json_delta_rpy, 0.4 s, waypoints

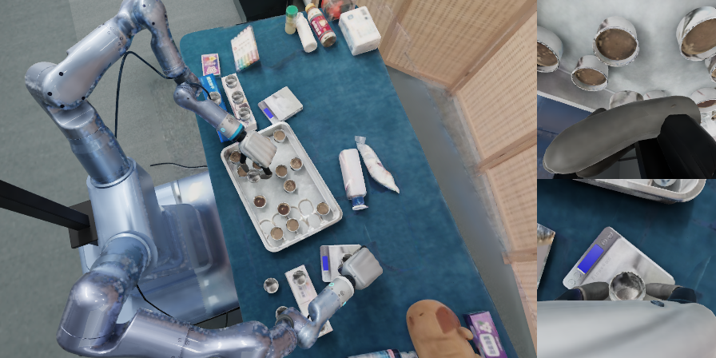R 531 -267 46, -14 32 -94, 92 39 0, 39, tips -11 98 114, -26 133 141, -31 77 83, -45 60 77, -63 68 61. L 344 70 71, -39 -42 -82, 74 -67 -1, 39, tips 13 93 120, 28 129 139, 32 74 89, 50 64 80, 65 80 68. Camera 286 -269 1062, 9 29 -95, 95 -30 0

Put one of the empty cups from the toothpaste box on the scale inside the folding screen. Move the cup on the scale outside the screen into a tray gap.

{"right": {"position": {"x": 0.0, "y": 0.3, "z": -3.3}, "rotation": {"roll": -0.1, "pitch": 0.0, "yaw": -0.5}, "grip": 0.22, "thumb": {"thumb_x": 0.0, "thumb_y": -0.1, "thumb_z": 0.1}, "index": {"index_x": 0.0, "index_y": -0.1, "index_z": 0.0}}, "left": {"position": {"x": -10.6, "y": -15.8, "z": -7.4}, "rotation": {"roll": -0.4, "pitch": 0.1, "yaw": -1.4}, "grip": 0.22, "thumb": {"thumb_x": 0.0, "thumb_y": -0.1, "thumb_z": 0.1}}}
